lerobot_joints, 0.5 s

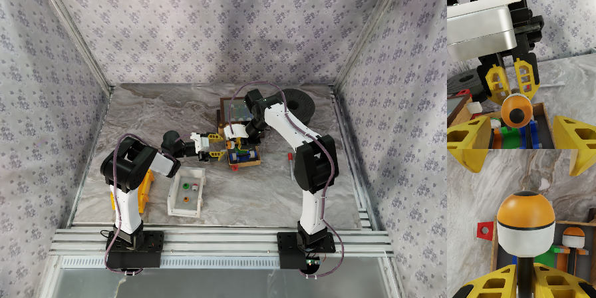R joints 24 115 98 -67 -25 -80, 339 -73 130, -9 42 -90, 97 25 2, 10. L joints -27 114 41 76 58 11, 319 0 155, 12 -99 0, -97 -12 -21, 44. Camera -138 -15 952, 49 1 -87, 1 -100 0
{"right_j1.pos": 24.2, "right_j2.pos": 114.6, "right_j3.pos": 97.5, "right_j4.pos": -67.1, "right_j5.pos": -25.5, "right_j6.pos": -79.6, "right_grip.pos": 10, "left_j1.pos": -26.6, "left_j2.pos": 114.4, "left_j3.pos": 40.6, "left_j4.pos": 75.7, "left_j5.pos": 58.3, "left_j6.pos": 10.8, "left_grip.pos": 48}

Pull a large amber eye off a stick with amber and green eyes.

{"right_j1.pos": 24.2, "right_j2.pos": 114.6, "right_j3.pos": 97.5, "right_j4.pos": -67.1, "right_j5.pos": -25.5, "right_j6.pos": -79.6, "right_grip.pos": 0, "left_j1.pos": -27.0, "left_j2.pos": 115.8, "left_j3.pos": 40.6, "left_j4.pos": 74.5, "left_j5.pos": 54.7, "left_j6.pos": 10.5, "left_grip.pos": 48}
